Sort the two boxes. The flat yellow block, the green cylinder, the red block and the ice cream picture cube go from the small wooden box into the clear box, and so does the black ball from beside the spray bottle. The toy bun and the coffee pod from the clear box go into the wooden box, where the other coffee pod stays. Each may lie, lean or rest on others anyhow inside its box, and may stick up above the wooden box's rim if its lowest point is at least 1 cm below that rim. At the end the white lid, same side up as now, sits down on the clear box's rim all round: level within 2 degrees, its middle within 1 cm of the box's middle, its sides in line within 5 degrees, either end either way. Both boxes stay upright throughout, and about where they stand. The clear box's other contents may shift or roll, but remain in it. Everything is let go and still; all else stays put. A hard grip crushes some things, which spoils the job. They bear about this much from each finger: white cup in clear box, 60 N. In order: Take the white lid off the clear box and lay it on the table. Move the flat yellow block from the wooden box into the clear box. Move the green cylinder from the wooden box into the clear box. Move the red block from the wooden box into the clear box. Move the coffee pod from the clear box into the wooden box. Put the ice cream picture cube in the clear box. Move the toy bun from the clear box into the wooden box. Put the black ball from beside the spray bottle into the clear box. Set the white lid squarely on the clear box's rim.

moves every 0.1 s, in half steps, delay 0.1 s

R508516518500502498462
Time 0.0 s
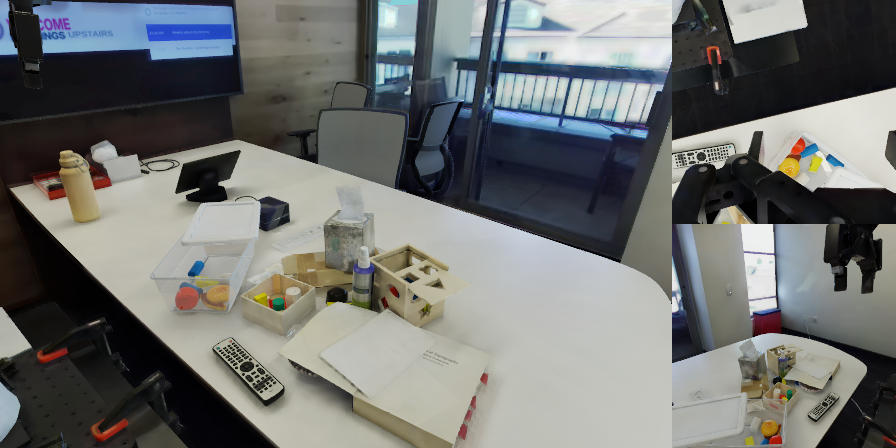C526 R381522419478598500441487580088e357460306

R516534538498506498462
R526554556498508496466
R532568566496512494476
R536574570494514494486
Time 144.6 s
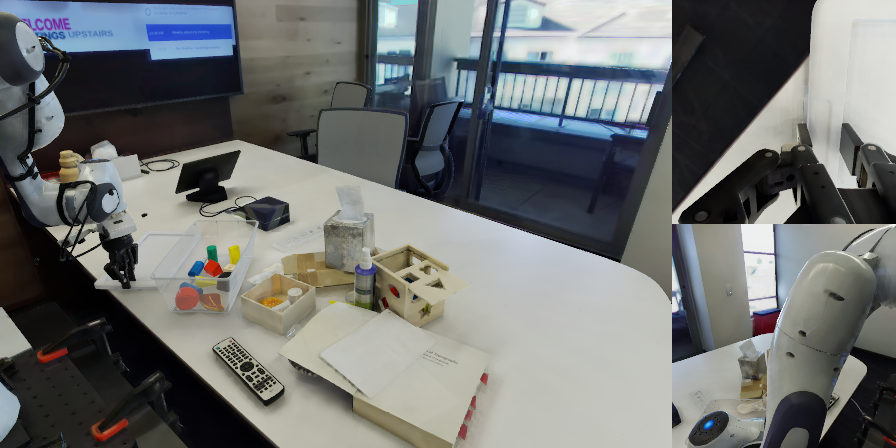C526 R357660488500600500503500600027e362508413

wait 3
R498480494
R500462490
R500428488
R502396486
R504362482
R506340476
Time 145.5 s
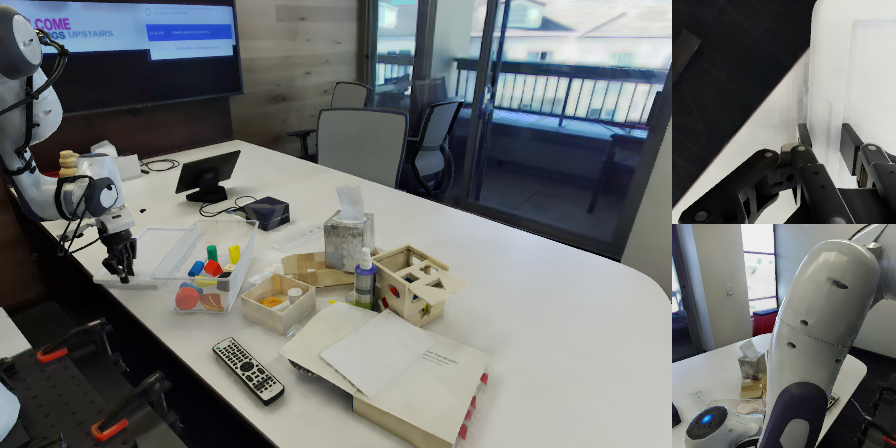C526 R356655489499600502503498600027e363504411

R512330468494498496490
R516330464494498494490
R540354450494498492490
R560380438492498492490
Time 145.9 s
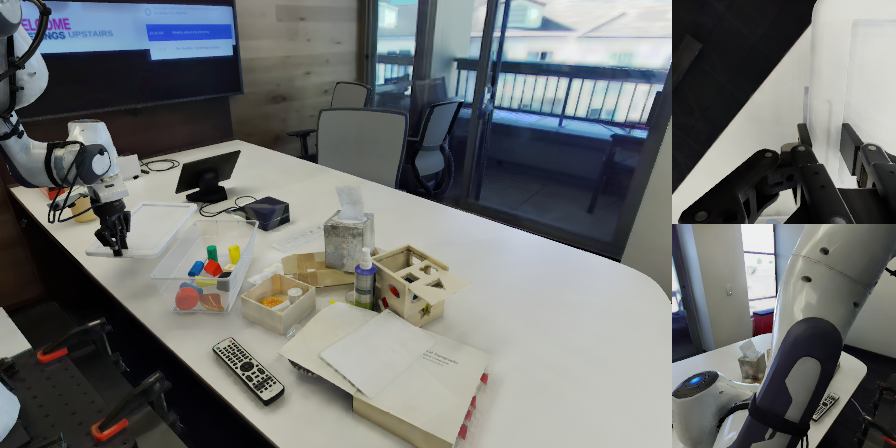C526 R355634491497600503504497600027e364490405

R584422424492498490490
R598452418492496490490
R584472426494496492490
R584480428496496494490
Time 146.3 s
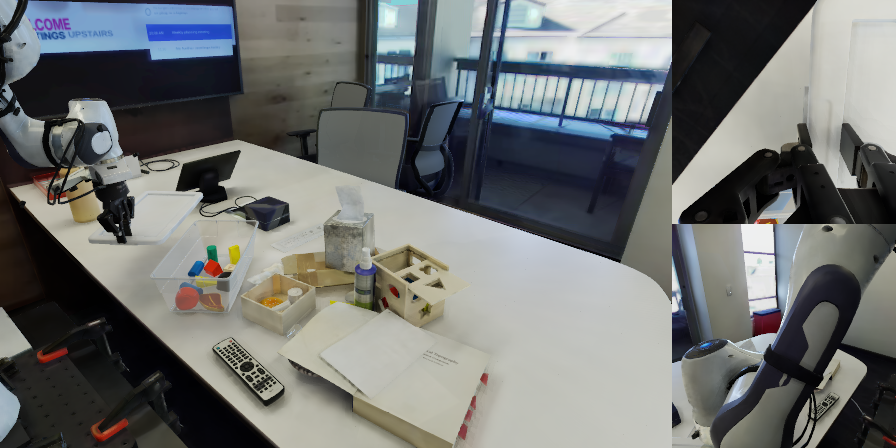C526 R364625485499600501504499600027e367481399

R586480432498496494490
R576478440500496494490
R580476438
R584476436
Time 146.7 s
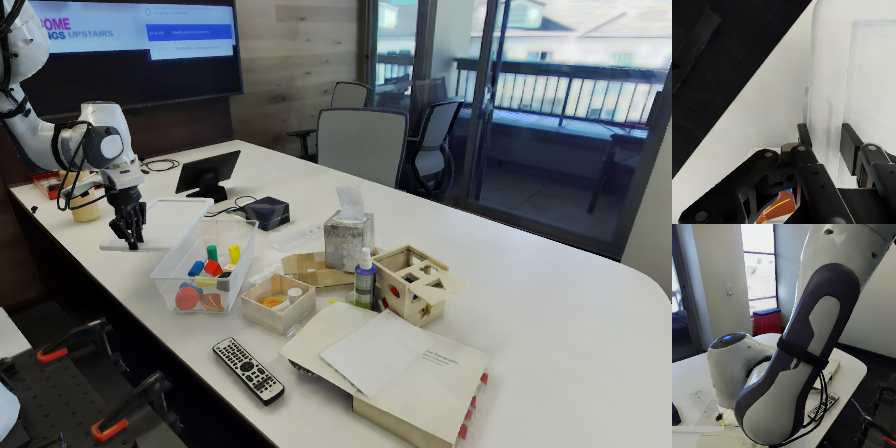C526 R375625478500600500504500600027e370478397

R574476440
R580476438
R582476436
R572474442
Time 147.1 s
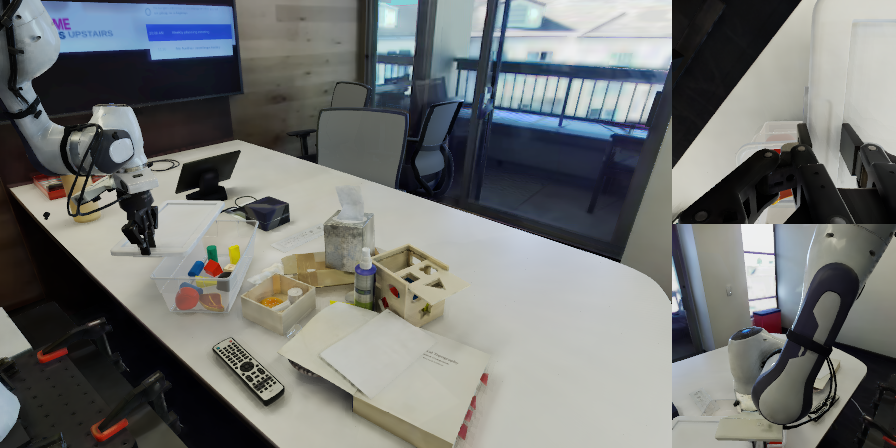C526 R385626472501600500504500600027e375475395

R576476438
R580476436500498496490
R570476442
R570476442
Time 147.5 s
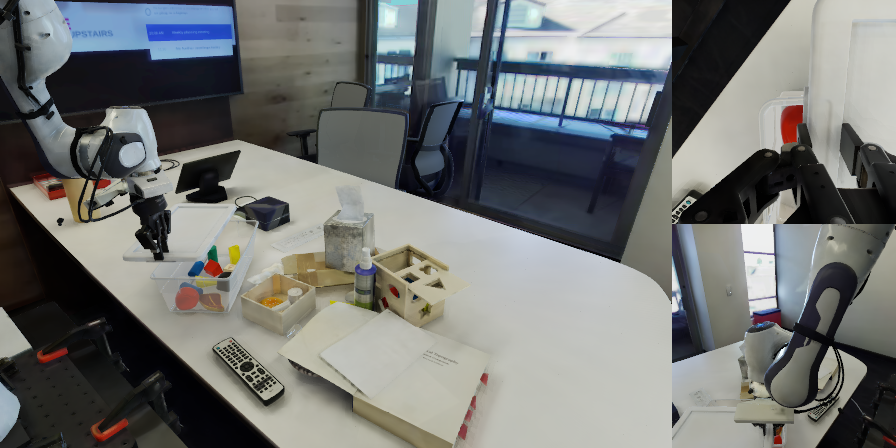C526 R395626466501600500504500600027e379473393

R564476446
R560478448
R550478454
R542482460
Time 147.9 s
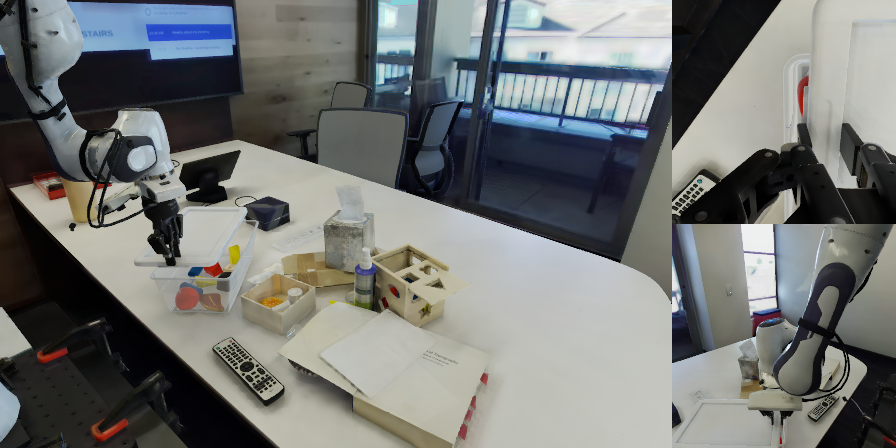C526 R403626461501600500505500600027e382472392

R534484466
R528486468
R526486472
R522486474
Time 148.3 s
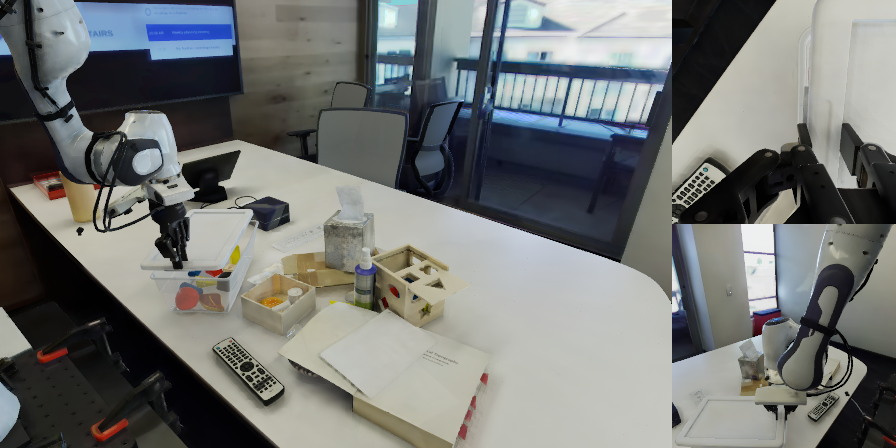C526 R409627458502600500504500600027e385472391

R518490476
R514496478
R510500480
R506498482
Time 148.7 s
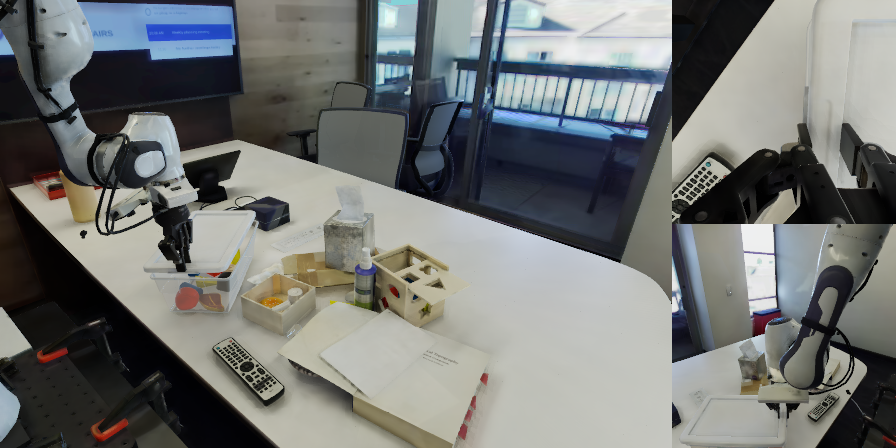C526 R411627456502600500504500600027e386472391

R504496486
R504496488
R504494488
R504494488
R504494488
R504494490
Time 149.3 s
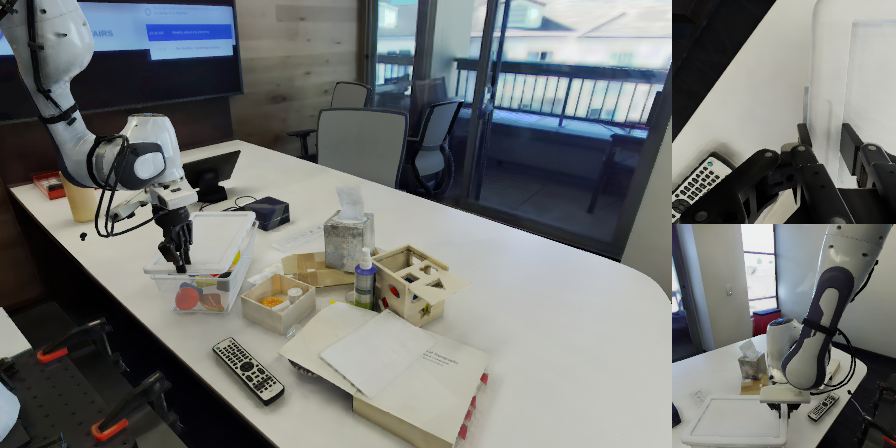C526 R411628455502600500504500600027e386472391

R504494492
R502492496
R500492498
R500490498
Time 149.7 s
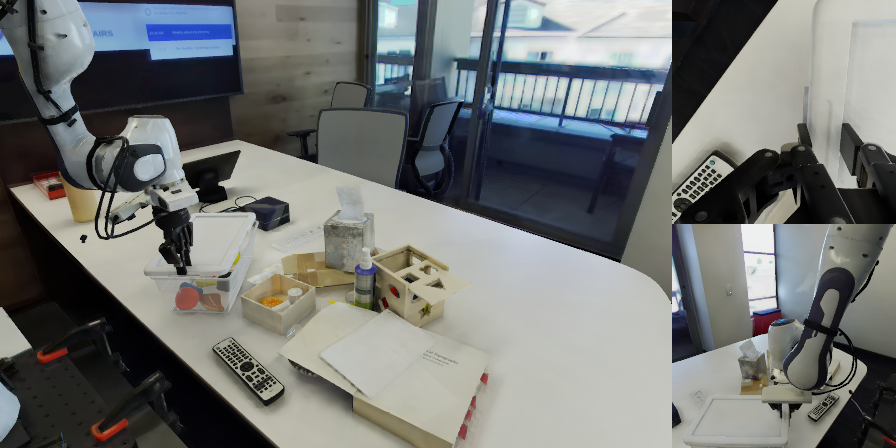C526 R412628454502600500503500600027e386472391

R500492498
R500494498
hold
hold
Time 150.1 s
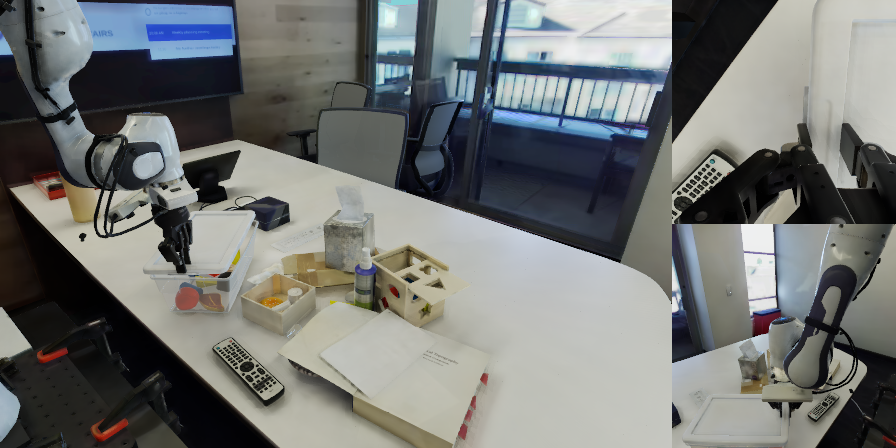C526 R412627454502600500503500600027e386471390

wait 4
R502510502
R504518502
R504524502
R504532504
R502536504
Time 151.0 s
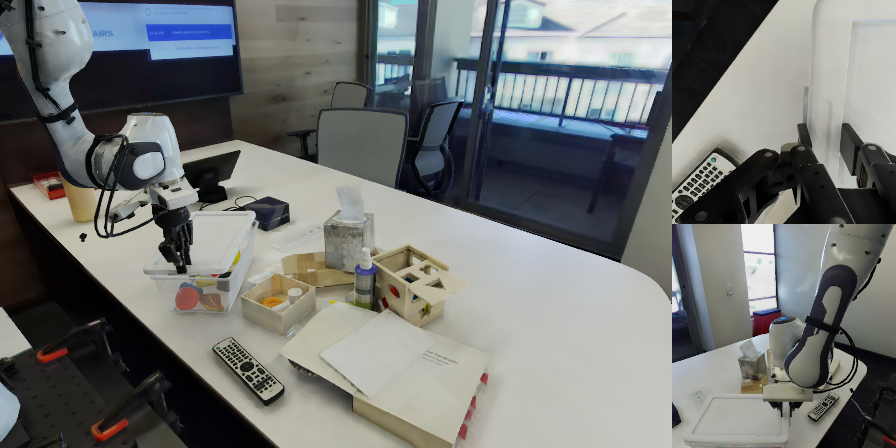C526 R412627454502600500503500600027e386471390

R500538508
R498532516500500498490
R500528520
R500524526
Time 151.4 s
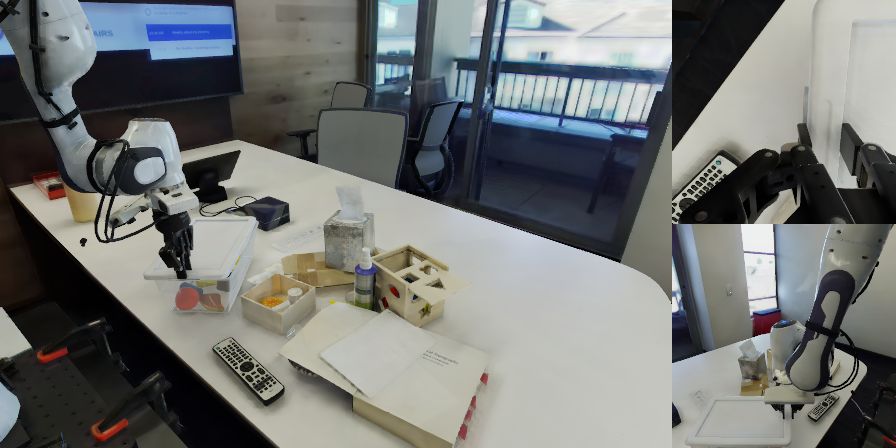C526 R412630452502600499503501600027e387472392

R500522528
R502520526
R504520522500500500490
R508520520
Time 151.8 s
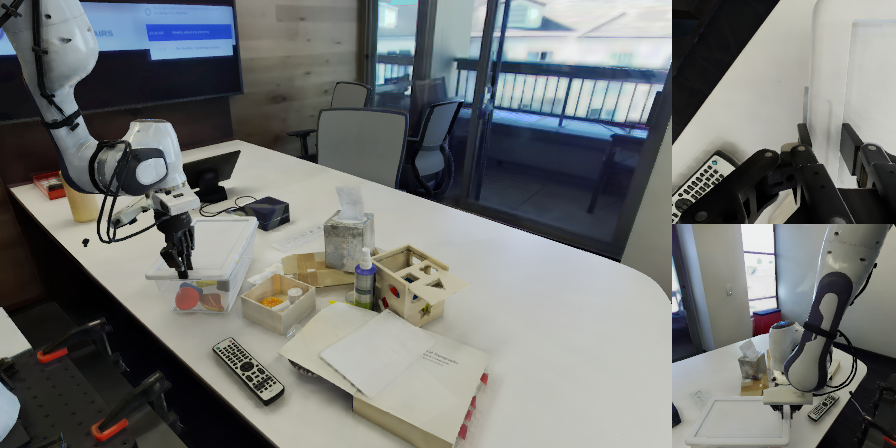C526 R413630453503600499503501600027e387473392

R510522516
R508520514
R506520514
R502520514
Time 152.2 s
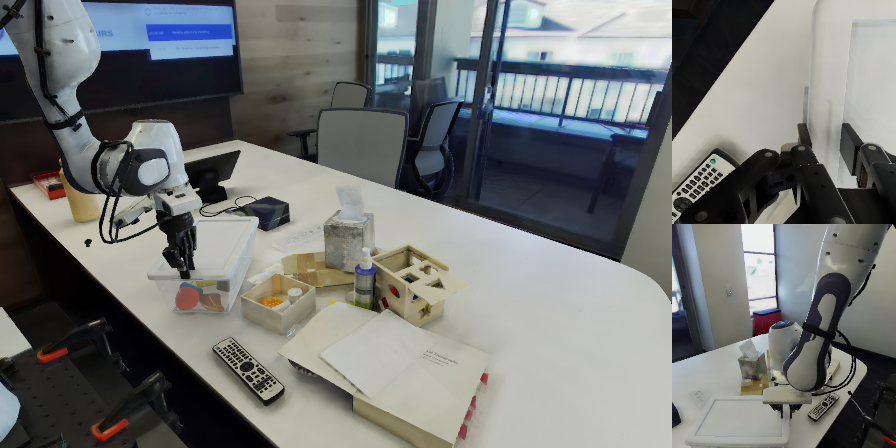C526 R414631454503600499504501600027e387473393

R502520514
R500520514
R500518514
R500518512
R500516508
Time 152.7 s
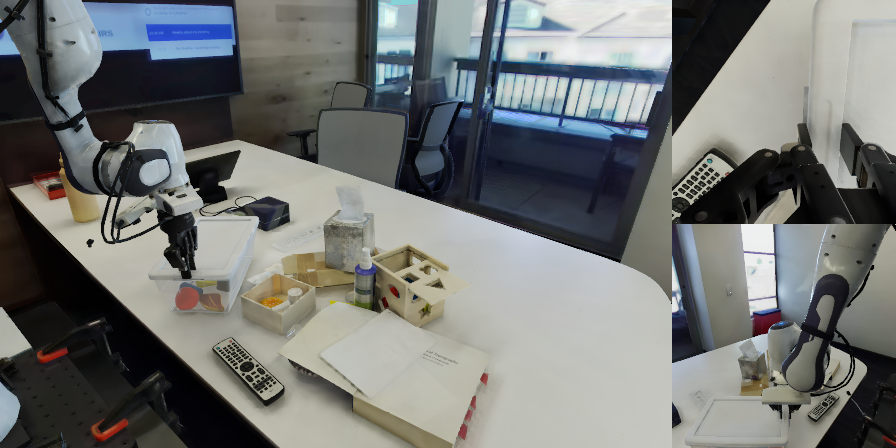C526 R414631454503600499503501600027e387474394

R500510504
R500506502
R498504500
R498504500
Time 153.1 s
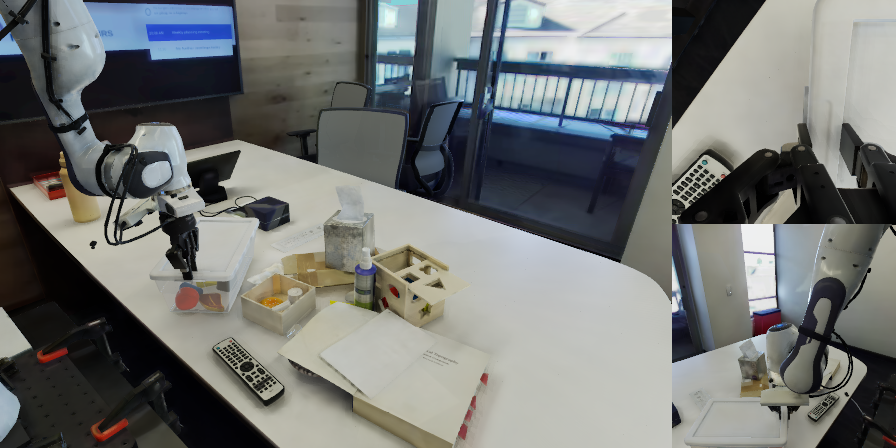C526 R414632455503600499503501600027e388475395

R498504500
R498504500
R498504500
R498504500
R498504500
R498504500
R498504500
R496490496500500502522
R496476494500500502522
R496450492500498502522
R496426488500496502513
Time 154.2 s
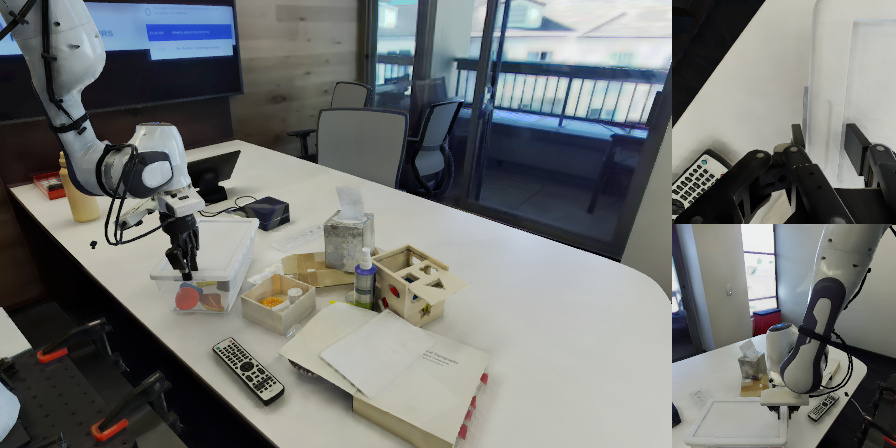C526 R414632456503600499503501600040e388475394

R506392476500490504500
R518364462500484504500
R544356434498480504500
R562358406498478502500
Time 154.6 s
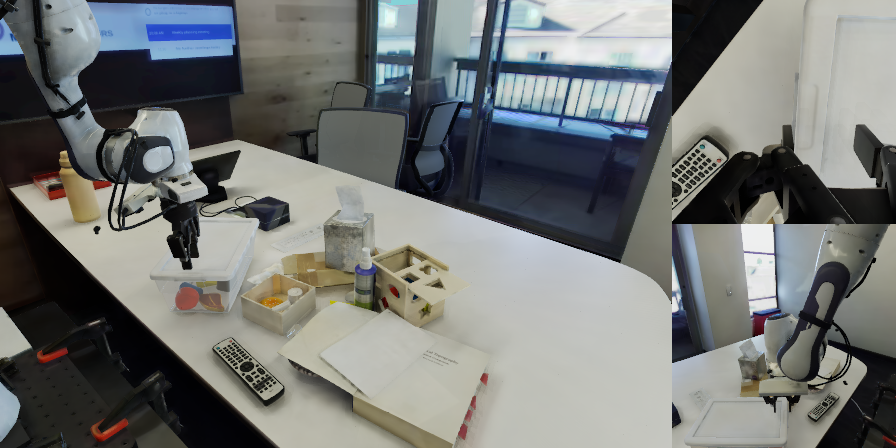C526 R416623457501600500498500600049e388470389

R548394412498484502500
R544418408500486502500
R536436410500486502500
R540442408498484502500
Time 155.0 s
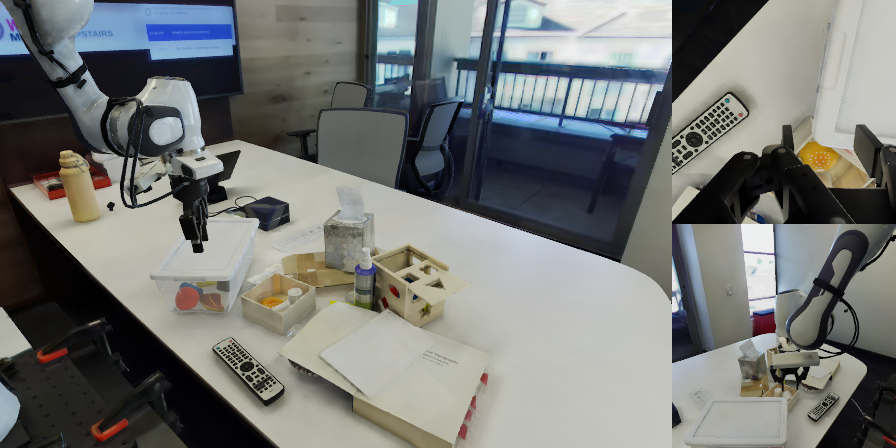C526 R426610449501600500490500600049e391461376

R528452424498488502500
R528450428498490502500
R524452434500490502500
R522454436500490502500
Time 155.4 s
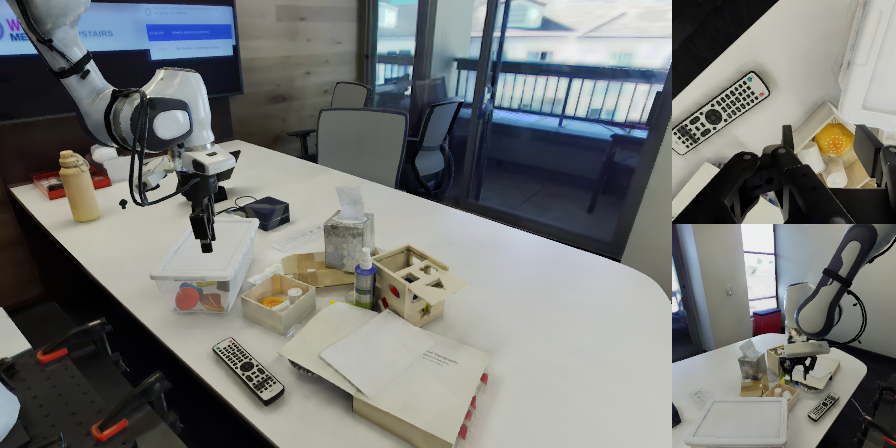C526 R434605441500600500485500599049e393458370

R518458438500490502500
R514460442500492502500
R504466450498494500500
R500470456
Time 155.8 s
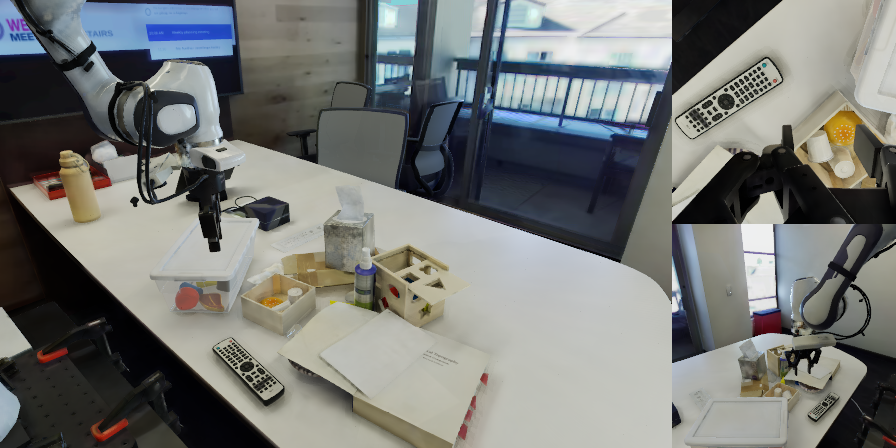C526 R438602437500600500481500598049e393457366

R496472460498494502500
R498472460
R500472460
R502472460500496502500
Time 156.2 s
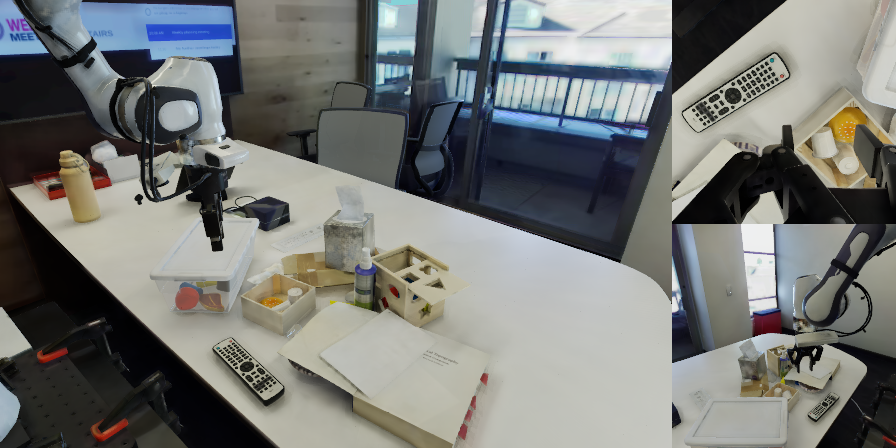C526 R441601434500600499479500598049e394456363

R500472462
R494476464
R488478468
R484480470
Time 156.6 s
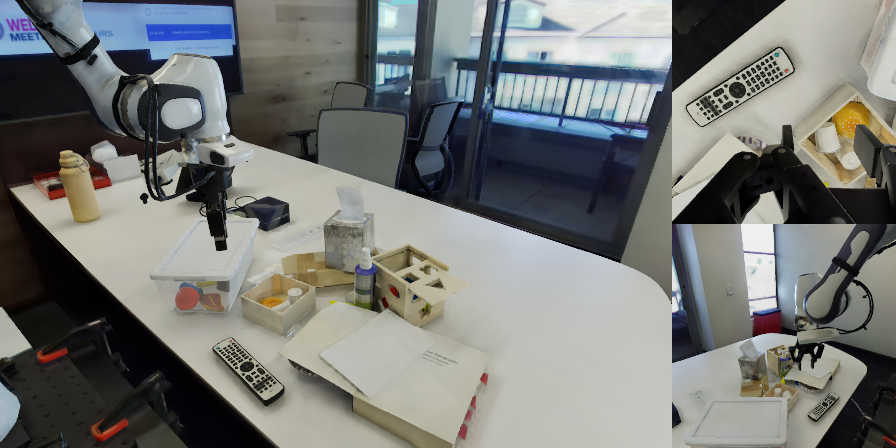C526 R443600433500600500478500598049e394456362

R484482472
R484482472
R484482472
R486480478
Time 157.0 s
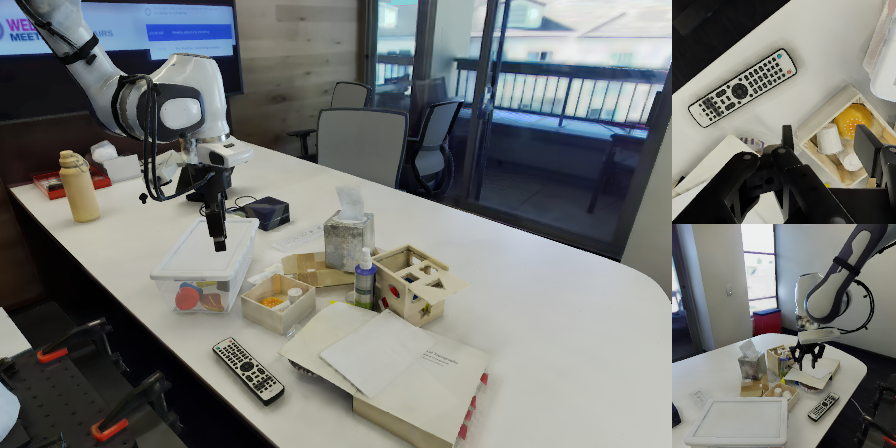C526 R442600432499600499478501597049e394455361

R490482486
R492486496
R494492502
R498498506
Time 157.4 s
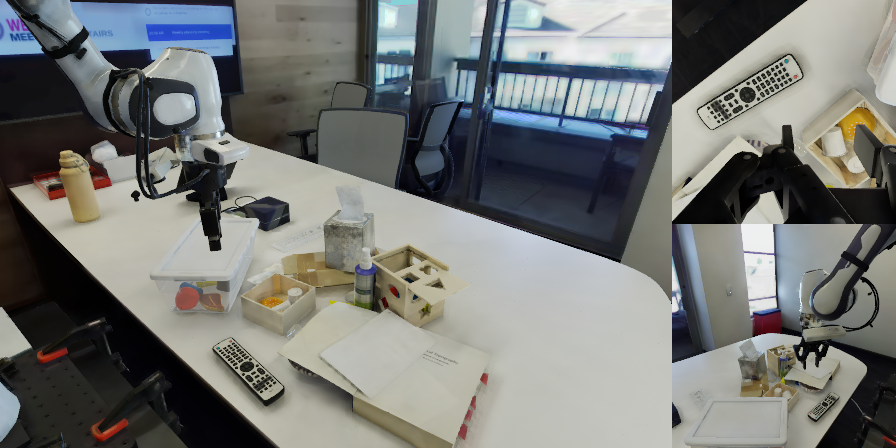C526 R441597429499600500477500597049e393454357

R500504506
R502506504
R504506504
R504506504
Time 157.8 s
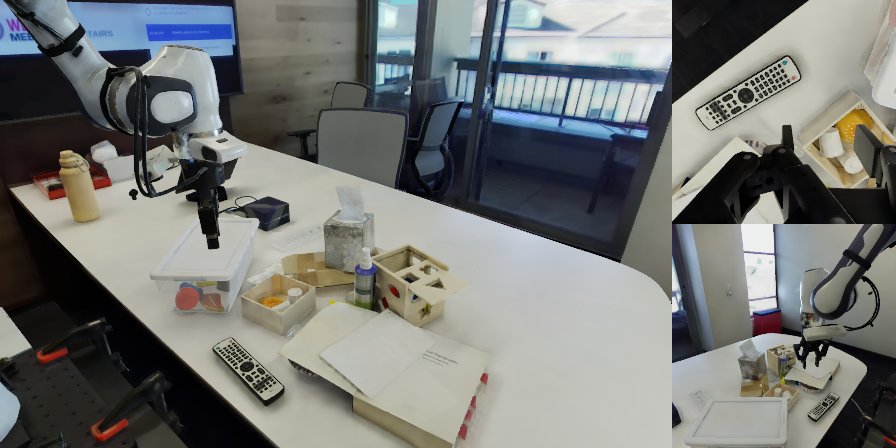C526 R440596429499600500477500597049e393454356

R504506504
R504506504
R504506504
R504504504
R506502506
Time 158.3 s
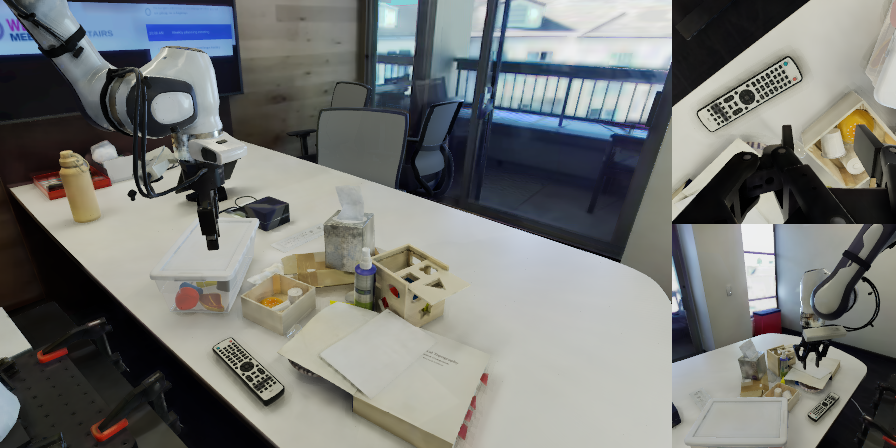C526 R440597429499600499478500597049e393454356

R506500506
R504500506
hold
hold
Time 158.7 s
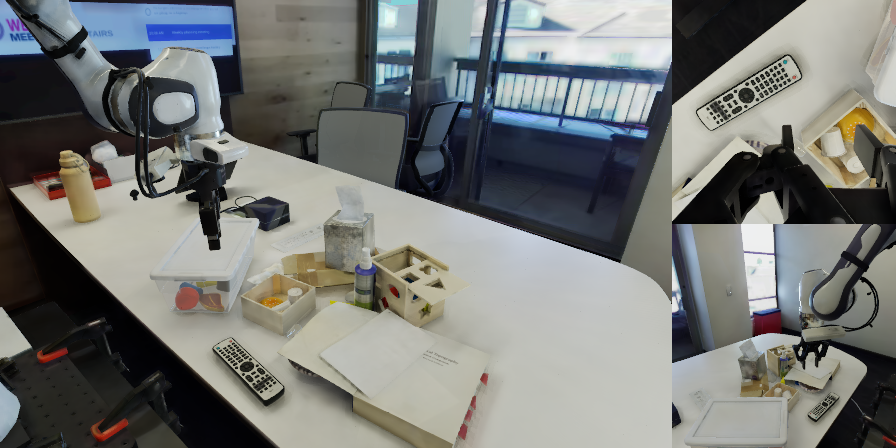C526 R441597429499600499478500597049e393454357

hold
hold
hold
hold
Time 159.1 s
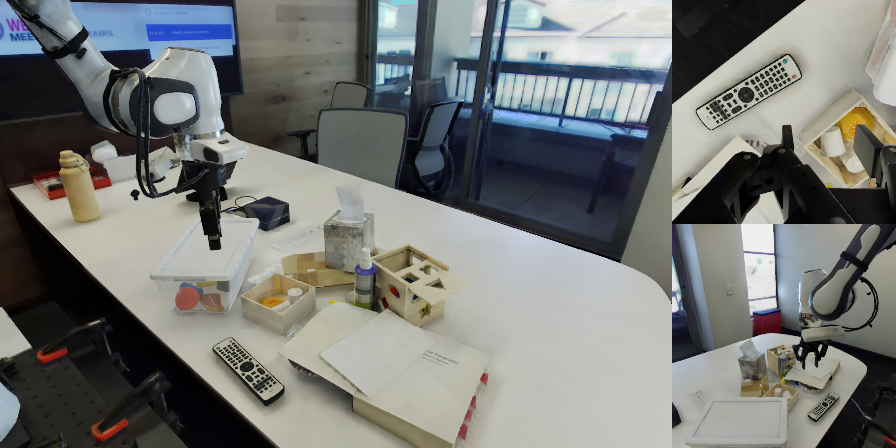C526 R441597429499600499478500597049e393454357

hold
hold
hold
hold
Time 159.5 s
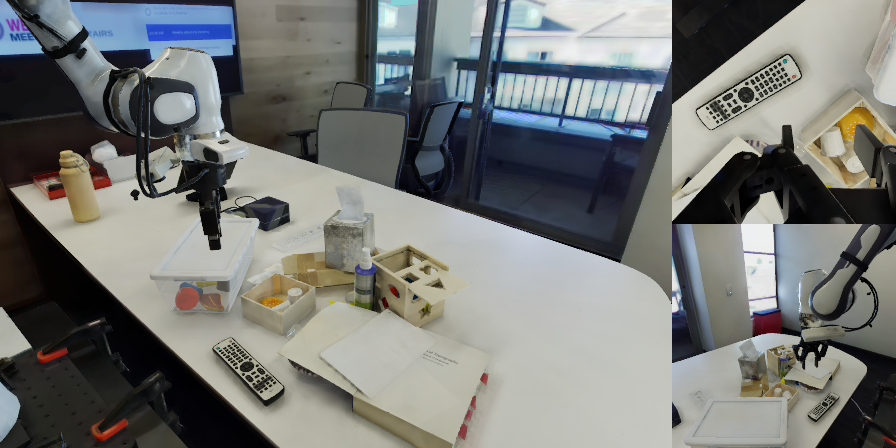C526 R441597429499600499478500597049e393454357

hold
hold
hold
hold
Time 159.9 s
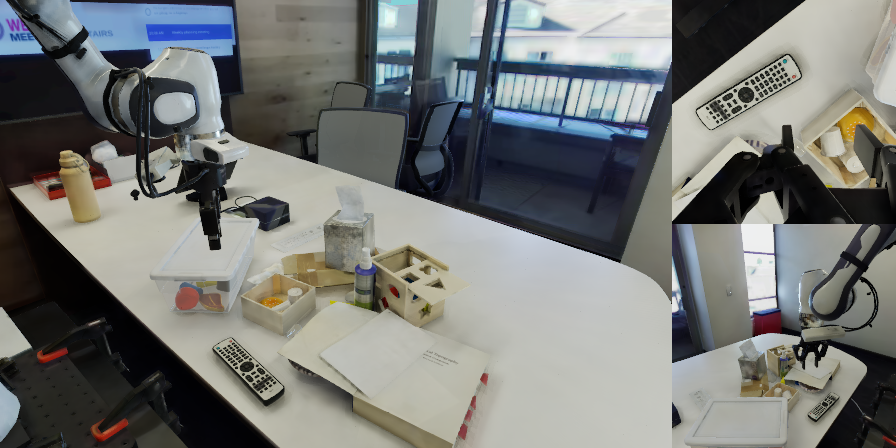C526 R441597429499600499478500597049e393454357

done
